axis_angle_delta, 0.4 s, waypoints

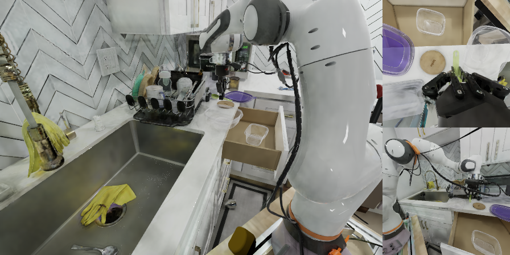R 603 -232 76, -13 4 -99, -52 85 10, 18. Camera -62 405 425, 72 -48 -51, -55 -83 0

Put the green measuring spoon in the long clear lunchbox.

position: -2.7 -4.1 -0.4; rotation: -0.05 0.06 -1.00 21.3; gripper: 0.0
